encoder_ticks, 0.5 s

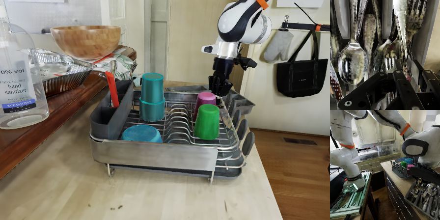R joints -10 18 -12 -122 20 138 -77, 537 -179 63, 4 16 -99, -65 76 10, 19. Camera 422 630 405, 33 -83 -44, -92 -39 4
1939,2254,1911,657,2277,3613,1172,19

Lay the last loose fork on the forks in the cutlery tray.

1961,2081,1902,660,2134,3495,1301,80
